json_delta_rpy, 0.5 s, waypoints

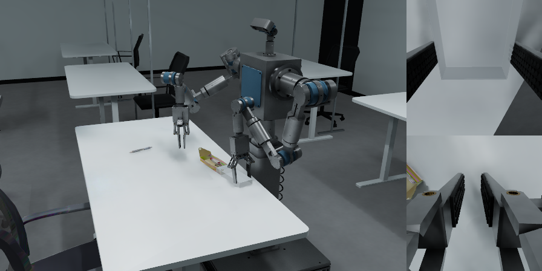R 383 -192 95, -2 2 -100, 89 -45 -2, 18. L 194 152 20, -4 16 -99, -98 -19 1, 73. Camera 951 1673 861, -32 -88 -34, -94 35 0

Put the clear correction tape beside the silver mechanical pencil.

{"right": {"position": {"x": -142.1, "y": 70.7, "z": 12.0}, "rotation": {"roll": -1.2, "pitch": -1.2, "yaw": 37.3}, "grip": 0.18}, "left": {"position": {"x": -0.3, "y": -0.4, "z": 0.1}, "rotation": {"roll": -0.2, "pitch": 0.0, "yaw": 0.1}, "grip": 0.69}}
